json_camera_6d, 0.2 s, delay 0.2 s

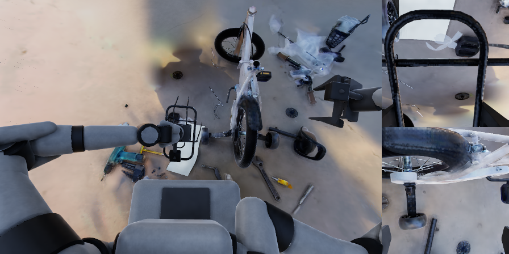R 386 -72 505, -41 -5 91, 17 -99 3, 89. L -50 20 698, 4 -2 100, -100 -5 4, 61. Camera 933, -1 -43 -90
{"right": {"position": [0.386, -0.072, 0.505], "rotation": [-0.894, -0.166, -0.415, 0.169, -0.985, 0.028], "gripper": 0.089}, "left": {"position": [-0.050, 0.020, 0.698], "rotation": [-0.047, 0.999, 0.019, -0.998, -0.048, 0.044], "gripper": 0.061}}

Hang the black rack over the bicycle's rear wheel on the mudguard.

{"right": {"position": [0.438, -0.081, 0.494], "rotation": [-0.913, -0.250, -0.324, 0.294, -0.951, -0.097], "gripper": 0.089}, "left": {"position": [-0.028, 0.001, 0.636], "rotation": [-0.066, 0.991, -0.120, -0.994, -0.055, 0.096], "gripper": 0.020}}
